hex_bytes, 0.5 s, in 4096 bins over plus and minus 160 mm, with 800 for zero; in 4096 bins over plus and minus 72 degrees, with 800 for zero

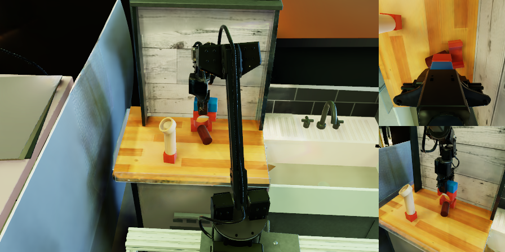R 37 622 796, 0 100 -2, 11 2 99, 30. Camera 723, 0 65 76, 100 0 0

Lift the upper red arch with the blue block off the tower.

65F39CA12810809AEEB18
